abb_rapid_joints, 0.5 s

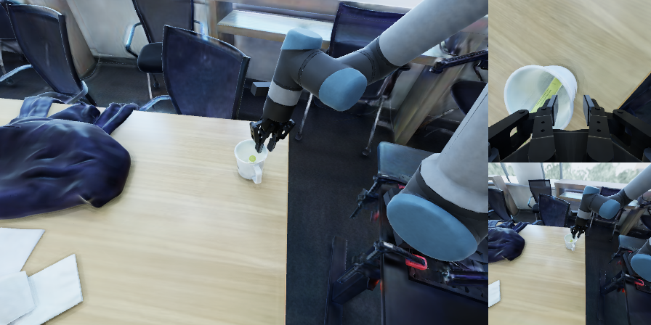R joints -227 -82 138 -148 -77 10, 400 -153 92, 19 13 -97, -82 -53 -22, 32. Camera 393 330 576, 9 -64 -76, -99 -15 1
MoveAbsJ [-227.2,-82.4,138.4,-148.2,-77.1,9.9], vmax, fine, tool0;
g_MoveTo 31.7;

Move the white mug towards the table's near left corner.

MoveAbsJ [-227.0,-81.2,138.8,-149.9,-77.1,10.1], vmax, fine, tool0;
g_MoveTo 0.0;
